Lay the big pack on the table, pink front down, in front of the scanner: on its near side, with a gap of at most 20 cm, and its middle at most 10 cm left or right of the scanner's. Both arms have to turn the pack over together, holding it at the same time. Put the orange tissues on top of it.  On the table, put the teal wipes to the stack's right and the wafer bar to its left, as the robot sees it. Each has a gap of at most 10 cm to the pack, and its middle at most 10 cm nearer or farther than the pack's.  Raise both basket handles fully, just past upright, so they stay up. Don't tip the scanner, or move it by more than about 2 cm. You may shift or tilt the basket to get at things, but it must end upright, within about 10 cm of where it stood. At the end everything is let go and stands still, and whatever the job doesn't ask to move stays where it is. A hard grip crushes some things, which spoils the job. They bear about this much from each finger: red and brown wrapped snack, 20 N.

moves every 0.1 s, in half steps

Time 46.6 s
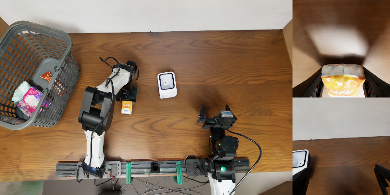C572 R572690305502510600600499498097 L475735319498597474600501497058

L500496500502500498511
L500496500
hold
hold
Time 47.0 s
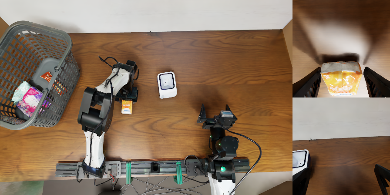C572 R572690305502510600600499498097 L475734319499597475600500497063

L500484502
L502464508
L499424522
L498388540508500498500
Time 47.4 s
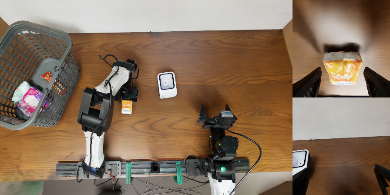C572 R572690305502510600600499498097 L475730318498596471600502497063

L480358549520502497500
L462344546528504495500
L434342541534504498500
L416348536538506500500
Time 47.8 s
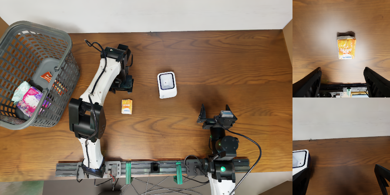C572 R572690305502510600600499498097 L470704323500599484600499497063

L403360526538506504500
L395366517540506508500
L387374513540506510500
L381376509540506512500
